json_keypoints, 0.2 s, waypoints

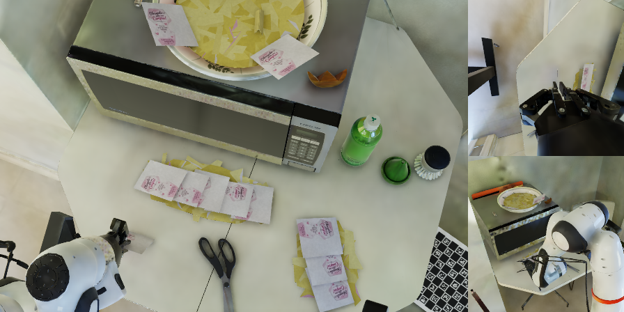R 464 104 81, 34 2 -94, 94 7 34, 14. Camera 372 -212 1218, 31 14 -94, 38 -92 -2
{"arm": {"points": [424.2, 101.3, 193.7, 448.4, 102.5, 74.9, 480.5, 105.0, 86.4]}}

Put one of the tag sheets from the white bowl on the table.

{"arm": {"points": [402.7, 99.3, 141.2, 416.6, 100.0, 18.8, 469.4, 104.0, 37.7]}}
